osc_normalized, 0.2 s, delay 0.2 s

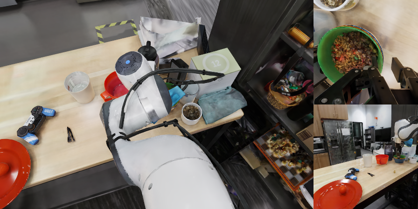R 440 -70 73, 11 -23 -97, -36 90 -25, 29. Camera 96 49 773, 43 -16 -89, -33 -94 1

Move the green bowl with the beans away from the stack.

[0.001, -0.002, -0.001, 0.000, 0.000, 0.000, 0.34]
